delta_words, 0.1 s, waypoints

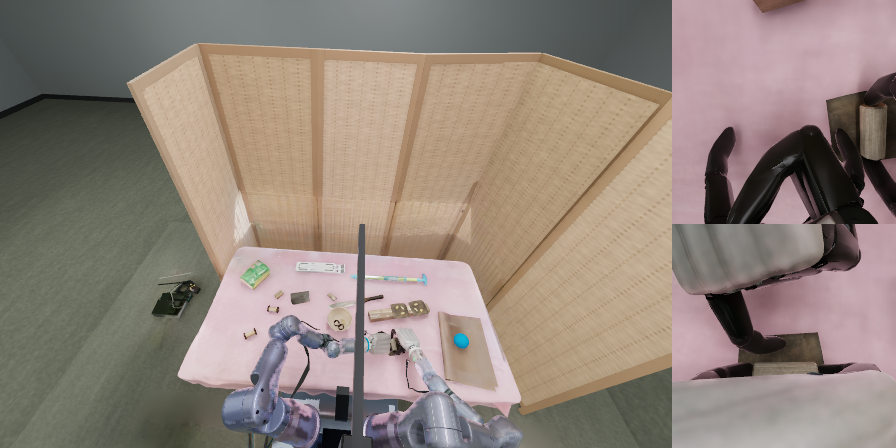R 283 1218 428, -53 85 -3, -6 -1 100, 49, tips -11 90 121, -24 131 139, -28 80 91, -40 81 72, -56 80 65. L 202 1216 428, -10 100 1, 99 10 -6, 97, tips 38 69 132, 49 153 131, 42 81 77, 52 80 59, 66 80 48. Camera 1233, 1 72 70, 100 -2 0

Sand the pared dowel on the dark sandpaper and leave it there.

R right 14 away 2 tipaway 0 close 19t500499501i500500500m500500500 L left 1 down 2 near 1 tipaway 0 open 6t500501500i500499500m500500500
